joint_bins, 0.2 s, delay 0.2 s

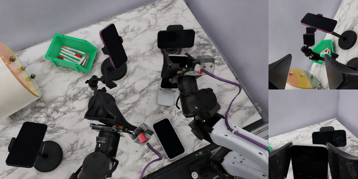R joints 17 68 24 53 34 4, 368 -288 235, 95 -30 12, -28 -95 -16, 71. L joints -59 84 46 39 -23 61, 310 -24 265, 81 -59 1, -28 -40 -87, 67. Camera 121 -16 853, 30 -15 -94, -41 -91 1

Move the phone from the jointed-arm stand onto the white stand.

126 139 124 142 125 128 86 128 128 128 128 128 128 191
